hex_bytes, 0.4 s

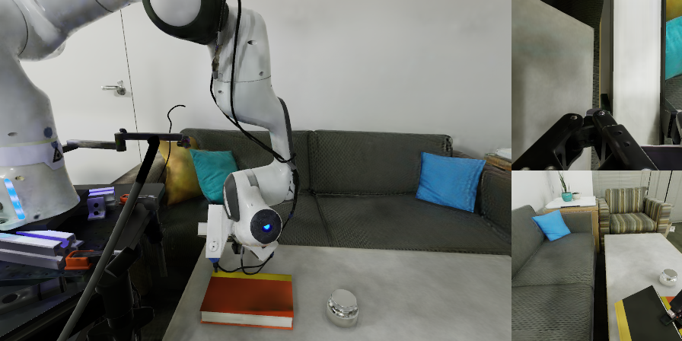R -67 467 790, -27 51 82, 4 -84 54, 46. Camera 617, 0 32 95, 100 0 0

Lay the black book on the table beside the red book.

76374692880D80280FF02
